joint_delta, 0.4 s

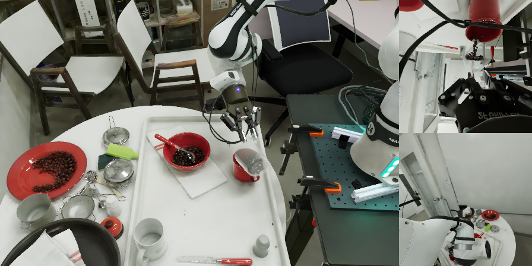R joints -75 53 38 -120 3 109 -148, 340 -81 193, -31 84 -44, -93 -36 -4, 27. Camera 461 573 875, 3 -70 -71, -100 -5 0

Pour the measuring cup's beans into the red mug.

R510580483607478390520474
